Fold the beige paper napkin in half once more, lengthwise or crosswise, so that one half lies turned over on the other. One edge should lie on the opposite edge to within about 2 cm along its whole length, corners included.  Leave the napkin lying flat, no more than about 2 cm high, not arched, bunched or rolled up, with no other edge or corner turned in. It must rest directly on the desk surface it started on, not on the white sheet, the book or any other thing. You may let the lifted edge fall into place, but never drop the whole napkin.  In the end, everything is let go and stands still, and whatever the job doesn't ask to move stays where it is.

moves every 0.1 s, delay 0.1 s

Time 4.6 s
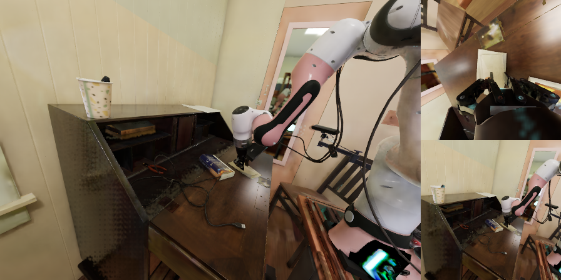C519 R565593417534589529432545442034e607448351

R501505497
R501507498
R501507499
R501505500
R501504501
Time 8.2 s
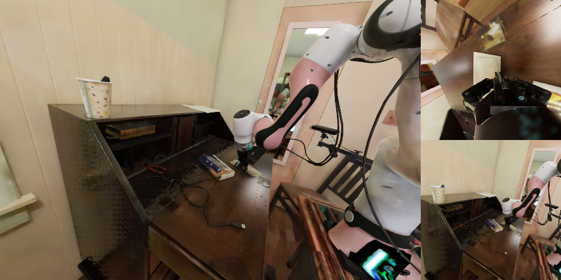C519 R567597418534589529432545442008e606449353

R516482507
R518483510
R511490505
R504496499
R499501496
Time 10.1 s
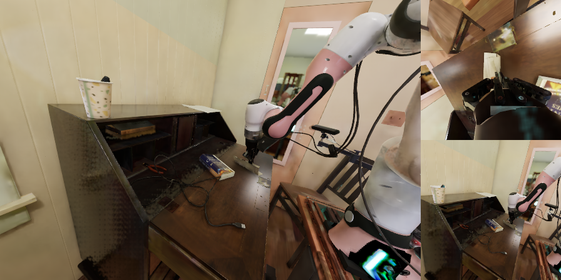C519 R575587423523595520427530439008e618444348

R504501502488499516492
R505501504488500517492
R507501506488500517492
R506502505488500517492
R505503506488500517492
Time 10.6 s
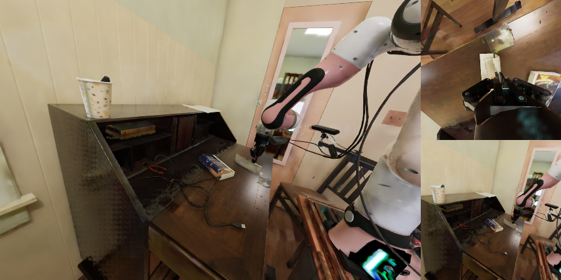C519 R579587425493600499423494436008e623443350

R506504508489500517492
R508505509489499516492
R509506509489499516492
R509508510488500516492
R510509510488500517492
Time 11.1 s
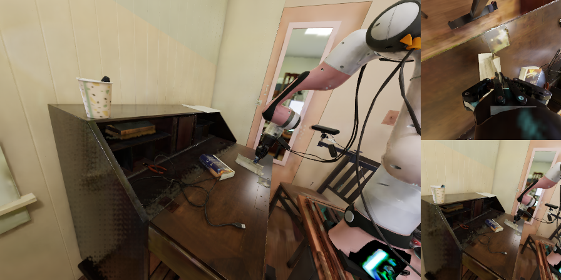C519 R583589428464591478430458441008e623447359

R511510511489500516492
R512510511489500516492
R507507507494500509492
R506506507495500507492
R504504505494500507492
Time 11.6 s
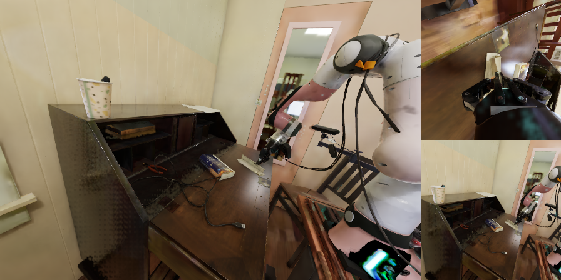C519 R588593432443574463444433451008e625456376

R509506507493500509492
R510507507496500506492
R504504503
R502503503
R506505504
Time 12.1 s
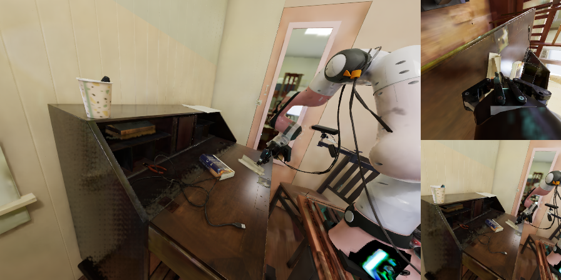C519 R590594434436565458452424456008e627461383

R508506505
R507506504
R505505502
R504503501
R503501500
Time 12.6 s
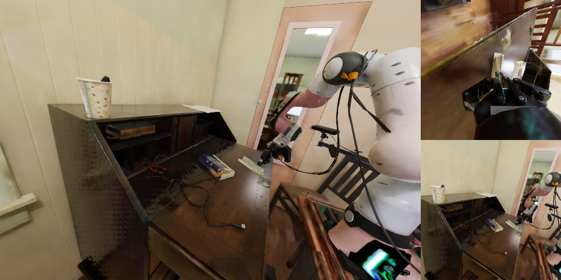C519 R592596435436565458451424456008e627463384

R502501500
R502501500
R503502500
R502501500
hold
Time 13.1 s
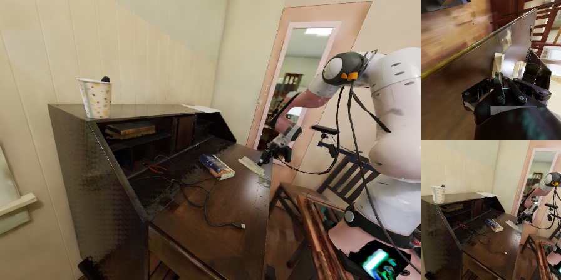C519 R592596435437565458451425456008e627463384

hold
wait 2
R500501500500500499514
R500501500500500499512
R500500500500500500512
R500500500500500500509
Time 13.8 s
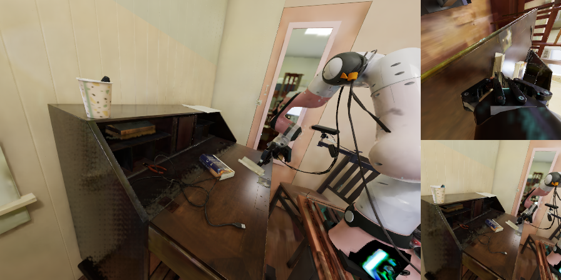C519 R592597435437566458451425456015e627463384

hold
hold
hold
hold
hold
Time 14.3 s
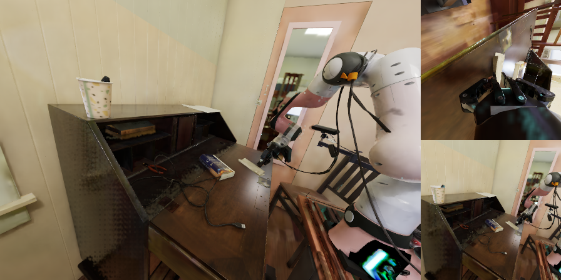C519 R593597435437566458451425456020e627463384

hold
hold
R508483507504500493530
R516466514509500487530
R511449512511500484540
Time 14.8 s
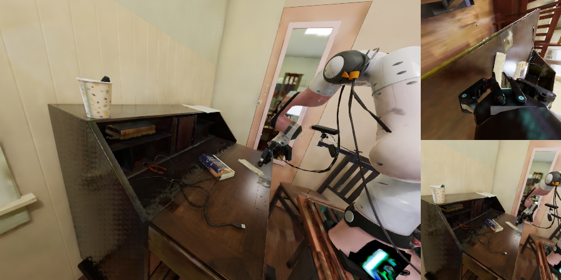C519 R595593438442571461446430453028e627460381

R504451505510501484540
R500459504510500483540
R498457504510500484539
R499474500505501491530
R502494498501501497521
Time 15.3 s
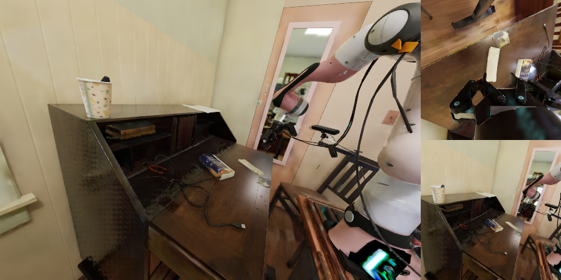C519 R595568443464590477431457442071e629445358

R505509499499500500513
R501503502
R499497500
R500498499
hold
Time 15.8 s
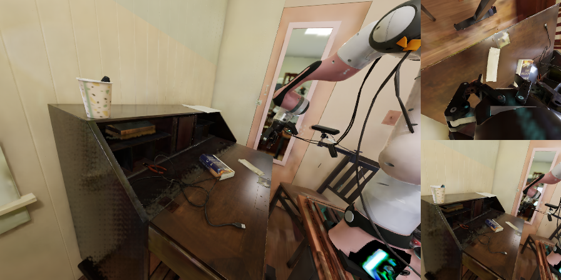C519 R596568443465591477430458442088e629444357

hold
hold
hold
hold
hold
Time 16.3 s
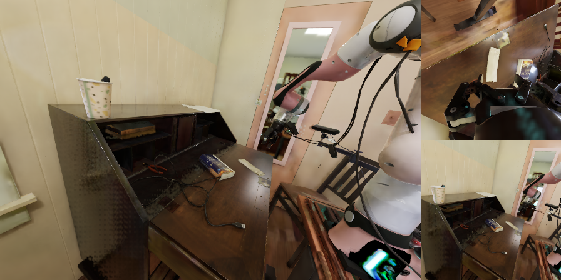C519 R596568443465591477430458442088e629444357

hold
hold
hold
hold
hold
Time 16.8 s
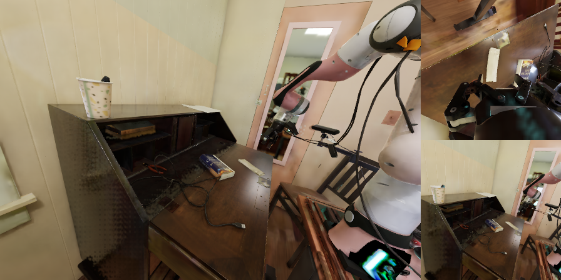C519 R596568443465591477430458442088e629444357

hold
hold
